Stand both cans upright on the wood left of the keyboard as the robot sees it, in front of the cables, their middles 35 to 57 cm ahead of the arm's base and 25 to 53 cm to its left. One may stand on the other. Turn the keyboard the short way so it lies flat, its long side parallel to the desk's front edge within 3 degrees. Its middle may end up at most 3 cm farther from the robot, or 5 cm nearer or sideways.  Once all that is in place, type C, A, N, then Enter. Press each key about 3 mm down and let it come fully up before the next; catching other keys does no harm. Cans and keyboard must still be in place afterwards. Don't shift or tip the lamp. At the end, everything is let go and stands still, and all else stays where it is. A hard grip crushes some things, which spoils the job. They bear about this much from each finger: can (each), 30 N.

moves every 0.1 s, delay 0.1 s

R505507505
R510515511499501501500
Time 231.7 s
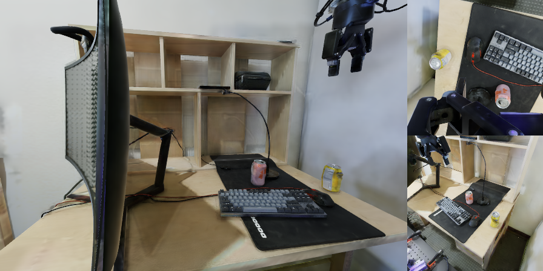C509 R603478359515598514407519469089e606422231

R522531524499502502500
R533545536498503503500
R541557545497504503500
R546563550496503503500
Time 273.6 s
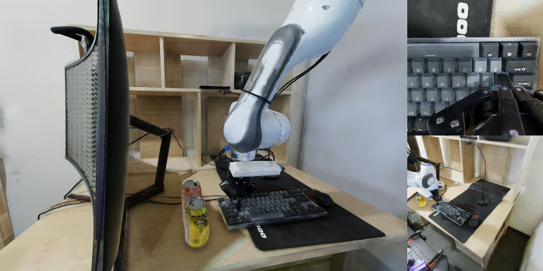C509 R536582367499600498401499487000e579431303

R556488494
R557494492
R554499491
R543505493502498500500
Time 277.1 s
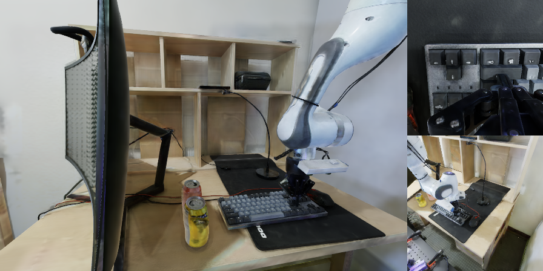C509 R588584374500600497401500487000e596428304

R502461505503499500500
R503465500
R503476496
R503486492
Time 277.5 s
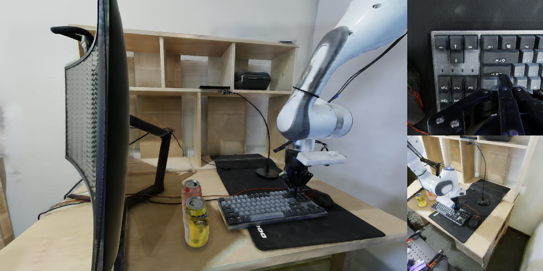C509 R588577378500600500401500486000e597426301

R504491491
R504493490
R503493492
R501493494
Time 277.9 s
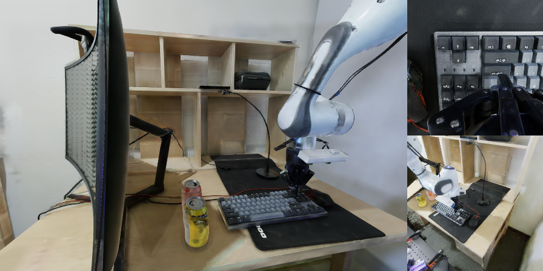C509 R589576377500600500401500486000e597425299

R499494496
R499497498
hold
hold
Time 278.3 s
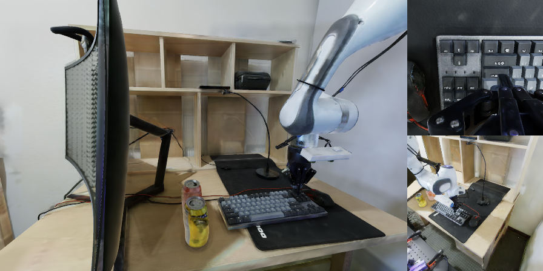C509 R589574375500600500401500486000e597424296

R500502502
R500502502
R500502502
R500502502
R500502502
R500502502
R500502502
R500502502
R498494501500500500540
R497485501500500500540
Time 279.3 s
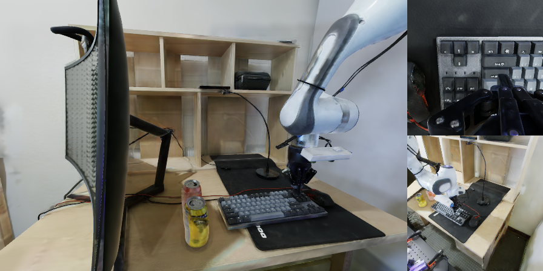C509 R589574375500600500401500486001e597423296

R490466497500500500540
R483448492500500500540
R478434488501501500540
R475427484501501500540
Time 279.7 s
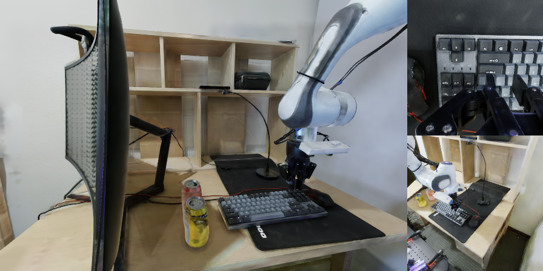C509 R586567375500600499401500484033e597422291

R479437484501502500540
R484450485501502500540
R492470488501503500534
R497486491501503500526
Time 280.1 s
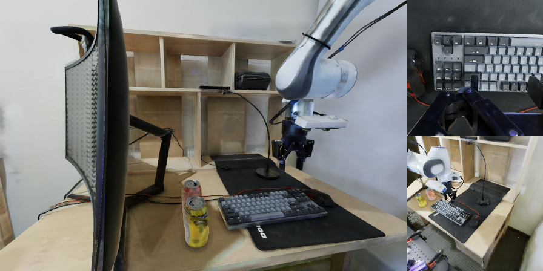C509 R580550372500600499401500483067e598417277

R499496492500503500517
R499500493500502500508
R499500494
R499499495
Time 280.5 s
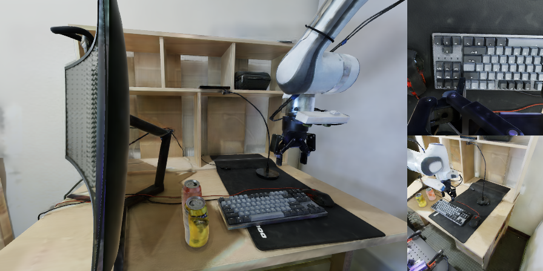C509 R579548371500600500401500484089e599417274

R499498496
R499497497
R500497498
R501498499
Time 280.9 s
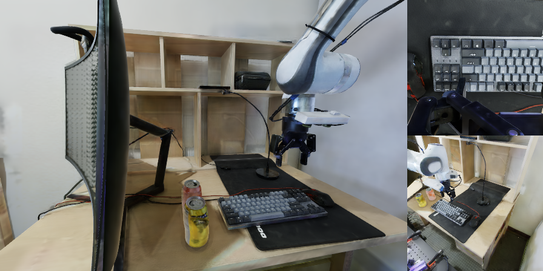C509 R579548370500600499401500485089e599417273

R502499500
R502500501
hold
hold
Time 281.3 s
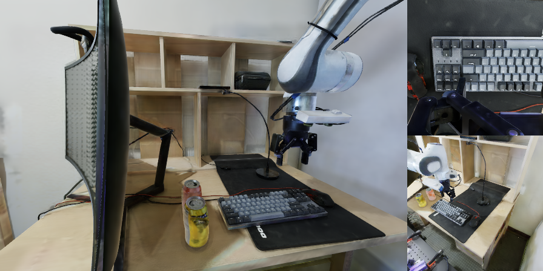C509 R579547370500600500401500486089e599417272

hold
hold
hold
hold
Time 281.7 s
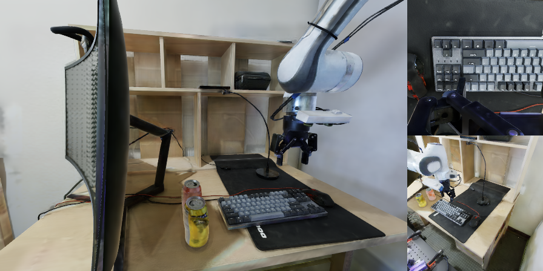C509 R579547370500600500401500486089e599417272

hold
hold
hold
hold
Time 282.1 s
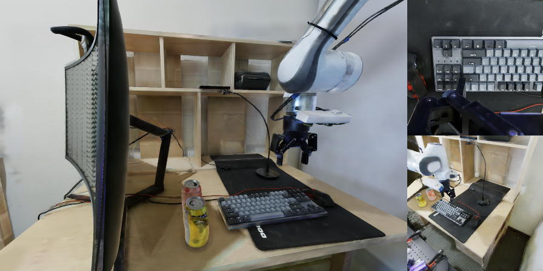C509 R579547370500600500401500486089e599417272

hold
hold
hold
hold
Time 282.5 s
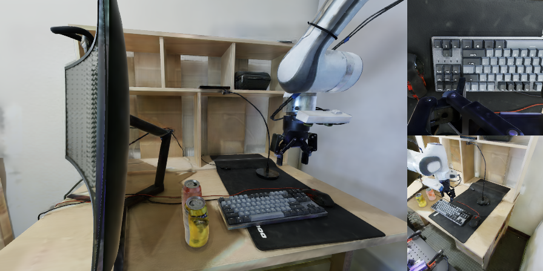C509 R579547370500600500401500486089e599417272

done
